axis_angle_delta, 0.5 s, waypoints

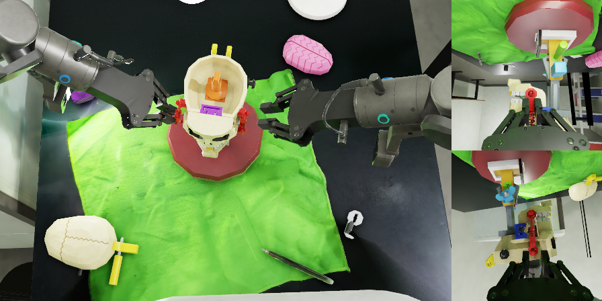R 371 -45 210, 15 82 -56, -97 22 6, 17. L 398 96 156, -19 -73 -66, 98 -22 -4, 8. Camera 105 19 891, 30 -1 -95, -3 -100 0

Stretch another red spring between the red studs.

right position: 0.0 0.0 0.0; gripper: 1.7
left position: 0.0 -0.1 -0.3; rotation: -0.90 0.44 -0.05 1.1; gripper: 0.0
